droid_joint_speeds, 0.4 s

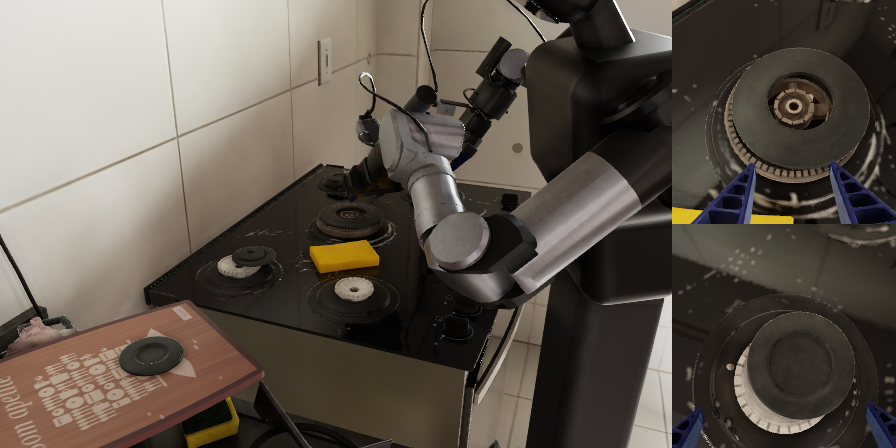R joints 40 -31 -65 -134 -83 85 -112, 166 -482 61, 59 2 -81, 4 -100 1, 93. L joints -59 19 -45 -110 42 69 75, 362 -192 92, 31 -73 -61, -92 -39 0, 46. Camera 372 920 521, 4 -91 -40, -100 -4 -1

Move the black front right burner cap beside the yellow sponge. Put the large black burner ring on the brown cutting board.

[0.00, 0.04, 0.05, 0.01, 0.04, -0.02, -0.04, 0.10, -0.04, -0.26, -0.21, 0.48, 0.12, -0.40, 0.39, 0.56]
